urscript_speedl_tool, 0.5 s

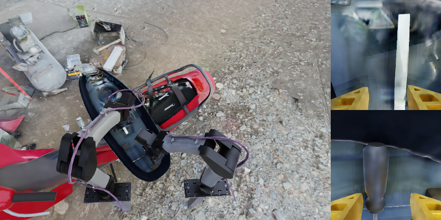R -60 896 333, -21 96 18, 58 28 -77, 43. L -228 831 465, -29 91 29, 79 5 61, 34. Camera 1530, 1 83 55, 100 -1 0

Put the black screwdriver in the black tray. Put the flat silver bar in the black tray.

speedl(in_tool([-0.001, 0.003, -0.001, 0.00, 0.00, 0.00]), a=5) # right
rq_move(135) # right
speedl(in_tool([-0.001, 0.000, -0.002, 0.00, 0.01, 0.00]), a=5) # left
rq_move(156) # left
